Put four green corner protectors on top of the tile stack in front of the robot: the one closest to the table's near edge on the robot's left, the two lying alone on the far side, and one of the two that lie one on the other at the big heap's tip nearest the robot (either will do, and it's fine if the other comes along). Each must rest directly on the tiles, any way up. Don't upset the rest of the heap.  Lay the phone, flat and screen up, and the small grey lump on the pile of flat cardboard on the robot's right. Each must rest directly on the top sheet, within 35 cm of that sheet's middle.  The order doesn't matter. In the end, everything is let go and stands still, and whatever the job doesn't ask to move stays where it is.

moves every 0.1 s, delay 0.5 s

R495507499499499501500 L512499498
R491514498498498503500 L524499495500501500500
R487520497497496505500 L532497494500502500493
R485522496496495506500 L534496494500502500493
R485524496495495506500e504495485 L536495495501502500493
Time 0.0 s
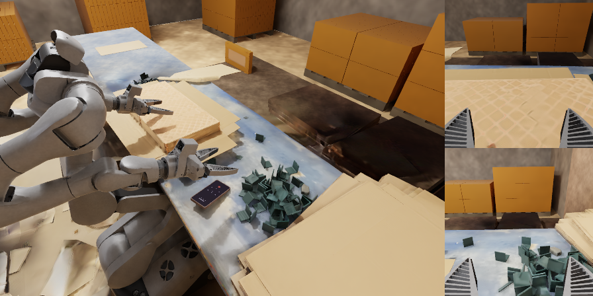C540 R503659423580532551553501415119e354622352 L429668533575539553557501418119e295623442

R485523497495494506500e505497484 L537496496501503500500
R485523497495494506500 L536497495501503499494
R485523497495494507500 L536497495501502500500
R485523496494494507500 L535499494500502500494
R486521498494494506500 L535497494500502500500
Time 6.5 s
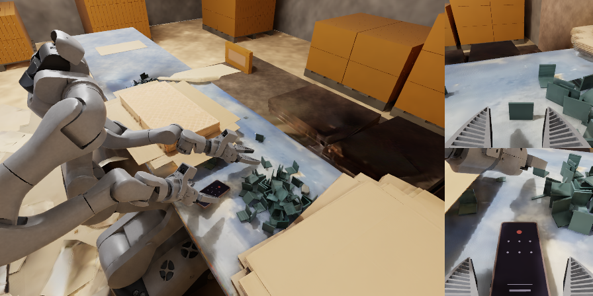C540 R483700418546568557578500437119e373628329 L540697470584547526529500404071e387659476

R506506508 L508509507
R504503505 L505507502
R502502503 L503504500e507495511
R500502503500500500460 L501502500499500500466e505496511
R500501502500500500460 L501500506501499500466
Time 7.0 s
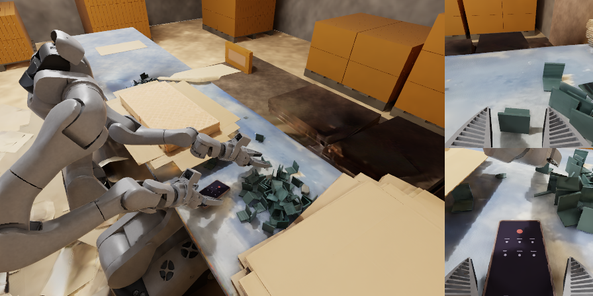C540 R486707423546568558578500438119e377632330 L549704472581551531536500407071e400653475

R500500502500500500469 L500500503500499500485
R500500501500500500481 L500501500500500500492
R500500501500500500481 L500501500500500500492
R500500501500500500481 L500501500500500500492
hold
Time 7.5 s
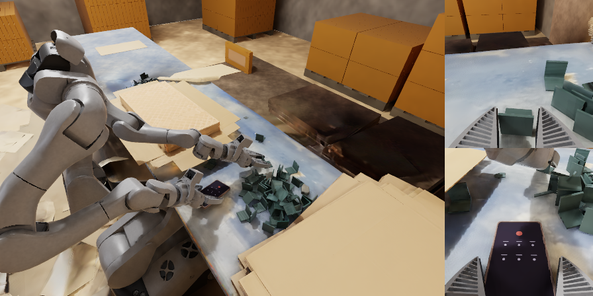C540 R487708424546567558578500438088e379634331 L550705472581551531536500407046e403651478

hold
L500497500
L499493500
R499497500 L499482501
R498493498 L498476502e501499508
R497482495 L496469505500501500490e498501512
R494474492 L497463509501502499490
R494477492 L498477508
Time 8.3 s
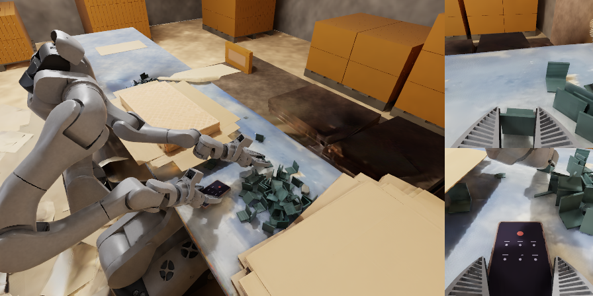C540 R487708425546567558578500438088e378634331 L551704472581550531536500407046e403651479

R495484494 L499493503
R496488495 L499501502
R497490497500501500490
R497492497
R498494497
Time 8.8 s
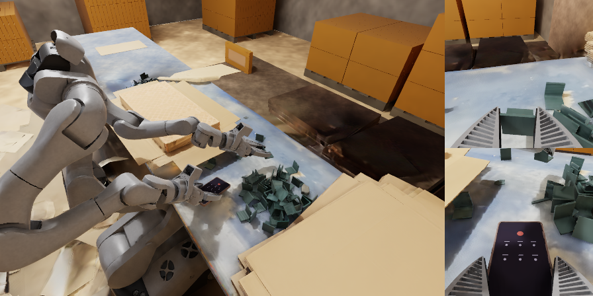C540 R486700422546567558578500438088e376632330 L550690474582550530534499406046e402652482

R499495497
R498494499
R498494499e501494494
R498494498e500493494 Le501499506
R500496498 Le501499506
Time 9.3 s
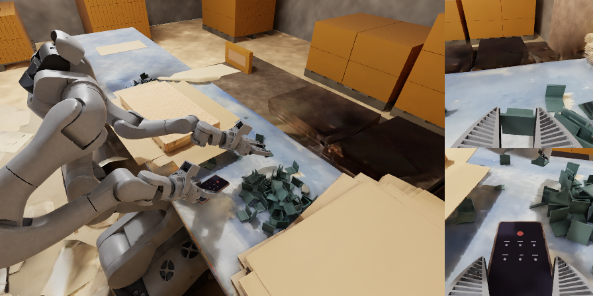C540 R486696420547567557577499437088e374629329 L549690474581550530534500406046e402652482

R500497500 L501497500
R499498501
R499498501
R499498501
hold
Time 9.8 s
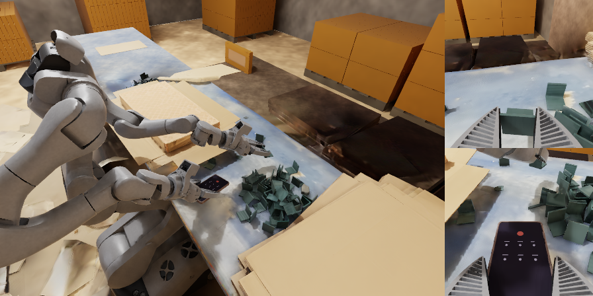C540 R485694419547568557577499437088e374628328 L549690475581550530535500406046e402651483

hold
hold
hold
hold
R506490495 L494492504500501500490
R512480490 L488484507501502499490
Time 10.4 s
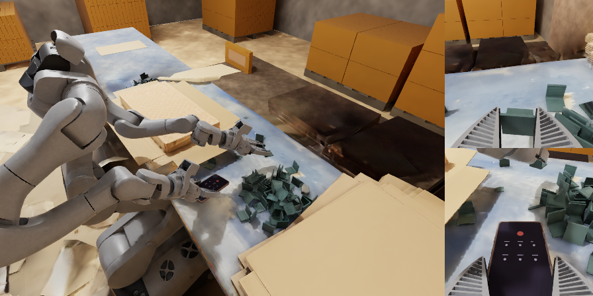C540 R485693419547568557577500437088e375628328 L549690474581550530535500406046e402651484

R518477487 L480485512
R521477486501499500490 L475488515500502500490
R524481484501498500490 L474489516500502499490
R526486482500497499490e528507488 L473490516501502499490e470513506
R527492481500496499490e528501484 L472492515501503498490e468513505
R527497480500496500490 L471493515501503498490
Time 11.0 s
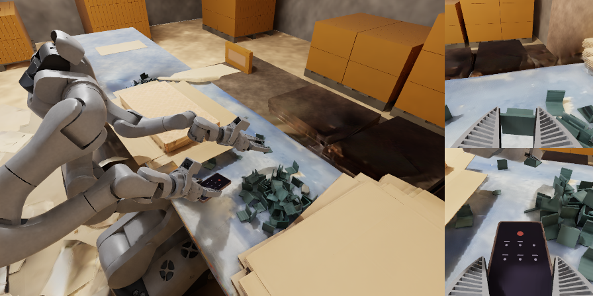C540 R490686414546568557578500437088e379630327 L544682477583548528532500405046e397654487

R528499479500496500490 L471495516502502499490
R529498479500496499490 L471495516501502498490
R529498479500496499490 L471495516501503498490
R530499478500495499490 L471496517501503498490
R530499478500495499490 L471497516501503499490
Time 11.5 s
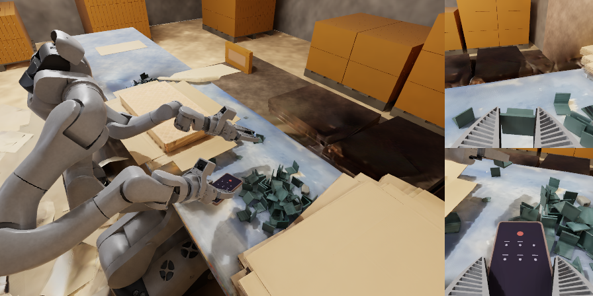C540 R501681405543568560581501442088e390633323 L533675484586544525528499404046e385658492

R530499477499496499490 L470497516501503499490
R530499478 L470497515501503499490
R531499478500498499490 L471498515500503500490
R530498478 L471497515500504501490
R531498477 L470498515501504501490
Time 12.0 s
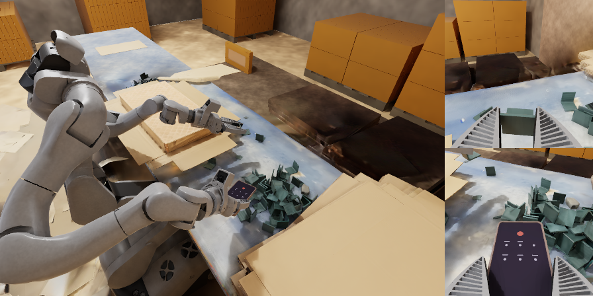C540 R515681393537567564586501450087e404631317 L519670493590539521523500403046e367659501

R531498478 L470500515501503502490e467492507
R531498477 L470500514500503503490e469492504
R530499478500503499490 L470501513499504504490
R530499478500504500490 L470501513499504504490
R528500479500504500490 L470502514500503505490
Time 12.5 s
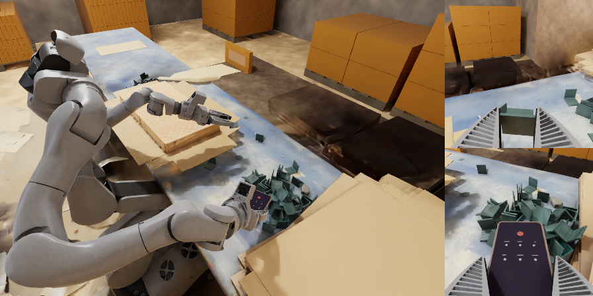C540 R527681383535567565588501452087e415630315 L506666501591537516518500402046e352657507

R529500479499505500490 L470503513500503505490
R528501479499506500490 L470503514500503505490
R528501478500506500490 L470504514500503505490
R529501477500506500490 L470505513500503505490e469475510
R529500478500506499490 L470506513500503505490e467471510
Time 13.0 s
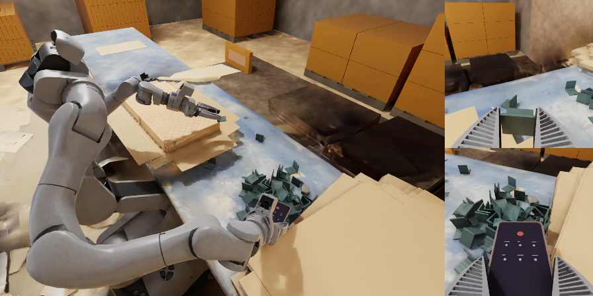C540 R543680371539567563585501447087e426629315 L491663510590542511512500401046e336650512

R529500479500505499490 L470507515500503504490
R529500478500505500490 L470510514499503503490
R527502480499503500490 L473516512499502503490
R523505484499502499490 L477519511500501503490
R519505487 L481516509
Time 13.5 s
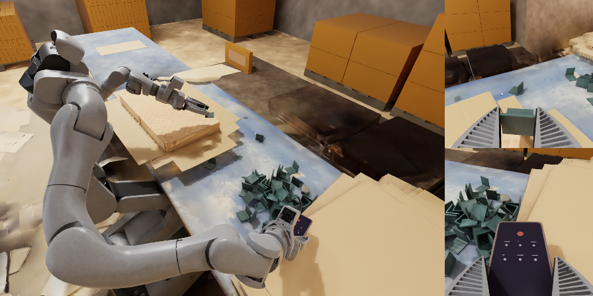C540 R555680361545567559580501439087e434628316 L478662517588547507507500400046e324642514

R512507492 L487516507
R508509495 L492516505
R506510497 L494514503
R505508497 L495512502500501501490
R504505498e503496499 L496510502
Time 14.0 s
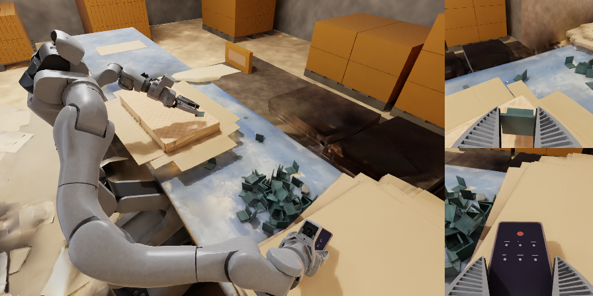C540 R566683351548567556576500435087e442627319 L467666523587549503503500400045e311632513

R503505498e502496499 L496509503
R502507496 L496509502
R502507497 L496509502
R503504499 L497507502
R503503499500501500527 L498506502500500501527
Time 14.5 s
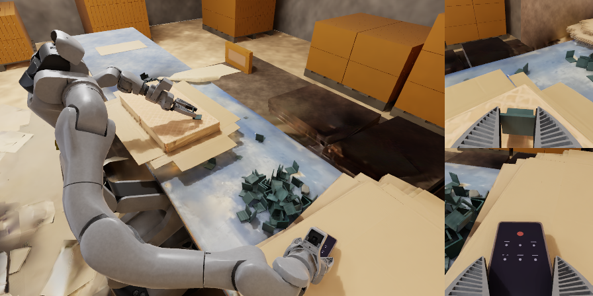C540 R569686350548567557576500435087e445628320 L465671524587550502502500400045e308629512

R502503499500501500527 L498506501500500501527
R501503500500501500520 L498505502500499501517
R500503499 L498504502
R500503500 L498503501
R500503499 L498503500
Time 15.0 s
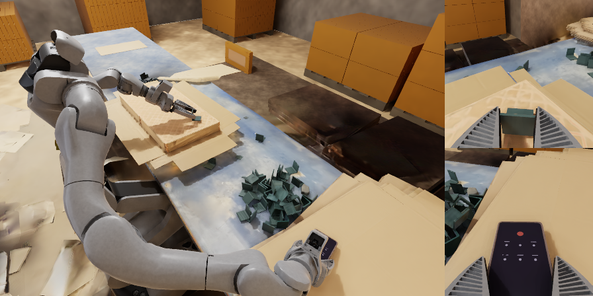C540 R569688349548567556576500435093e446627320 L464673524587550502502500400053e307629511

R500502499 L498503500
L499502500
hold
hold
hold
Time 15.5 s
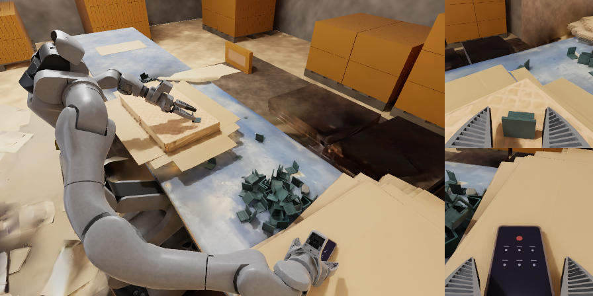C540 R569689349548567556576500435112e446627320 L464674525586550503503500400070e307629511

hold
R501488502500499501500 L500486501500501501500
R502474503499498501500 L501472500500502501500
R507467511498497500500 L508462501501503501500
R509472519498496501500 L514462501501504502500
R513479525498496500493 L525476504502504502496
R517486529498497500493 L533491506502503501500
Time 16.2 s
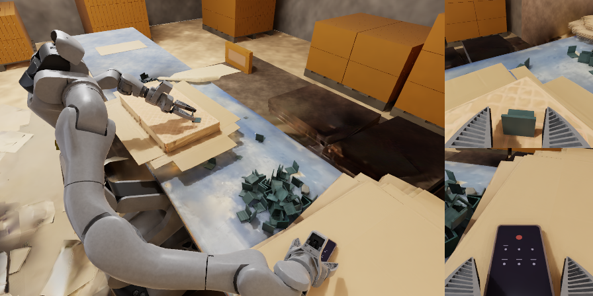C540 R569688349548568556576501435112e447626320 L463673524586552502503499400070e309629513

R518493531498497500487 L535501506501503501492e533483535
R520494531497497500491 L534505507501503502495e532478534
R520495531497497499488 L534507509502503502493
R520493531497497499492 L536505508502504501495
R518494532498496499488e523500517 L537503509502504501492
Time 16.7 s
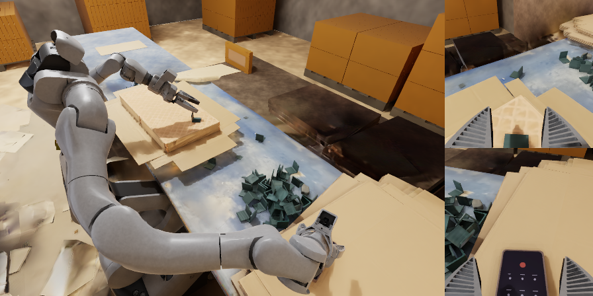C540 R574677359544570556579500439105e454620321 L472662523583555496496499400066e321629524

R519491533498495498492e524505520 L537502509502503501495
R518489539499495498487 L537502509502503501493
R517489538499494498491 L536504507501503502495e539491514
R515489537498493498488 L537504507501503501492e539491512
R515488538499493498492e523509529 L538501508501503500495
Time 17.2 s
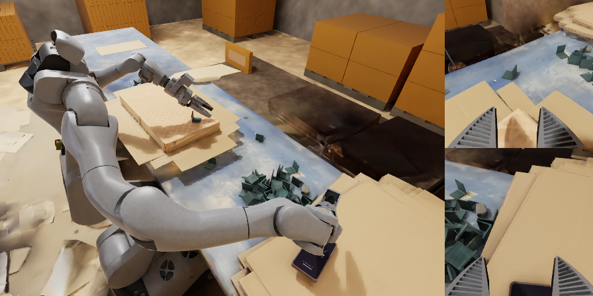C540 R581681373539575554582498443083e464617327 L488671522579560490488499401052e339624536

R513491539499492498491e522509531 L538503506501504501495
R508497542499491499495 L538504505501504501500
R507495540499490499500 L539503505501503501500
R507495539499490499500 L538504504500503501500
R505497539499490498500 L538505503500503500500
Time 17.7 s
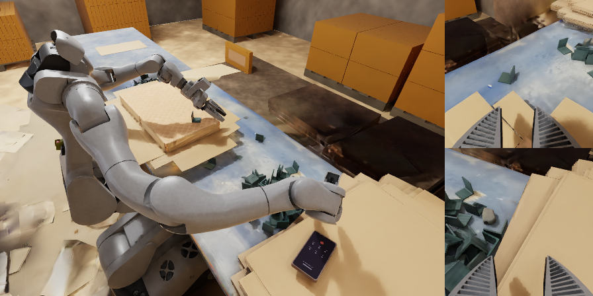C540 R586683390532578553588495453062e475619338 L504678523575565486482500402039e358621542

R502499540499489498500 L537506504501503500500
R500499524499493499500 L523501502
R494499516500495499500 L521499502500501500500
R487506511499495500500e498497492 L521507501500502501500
R485510510498495500500e498497491 L522506501
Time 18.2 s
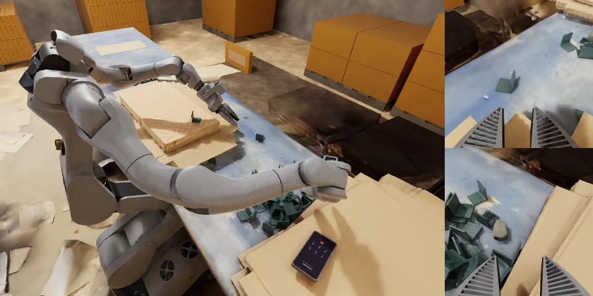C540 R588685408523581554595494469057e483622351 L521685524571568481475500403037e377619543

R496501502498497499500 L515499502
R499504504 L512501500
R499508505499498500500 L511504500501501500500
R499509506499497499500 L510504499
R500506505 L510501500
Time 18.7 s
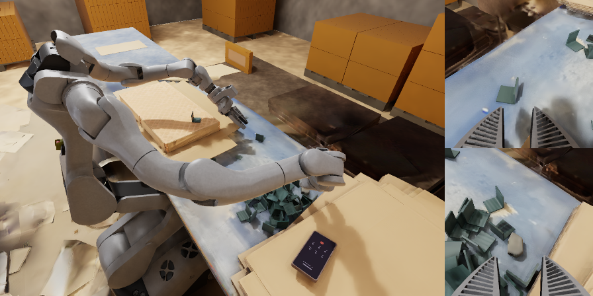C540 R583688417518582555598493479057e485622356 L531690524568570479471500404037e389616541

R500505504e502496500 L508501500
R500505503499498500500e503495499 L506501500500501500500
R503499501 L506501500
R504498503 L507500501
R500502504 L506500501
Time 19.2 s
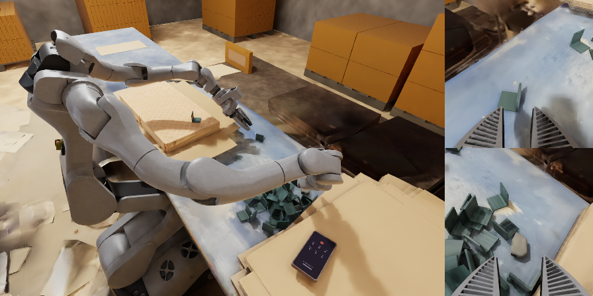C540 R583691419516582555598492482057e486622356 L535693523568570479471500404037e395616539

R500503503 L505500501
L503499501
L502498501
L501498501
L501498501
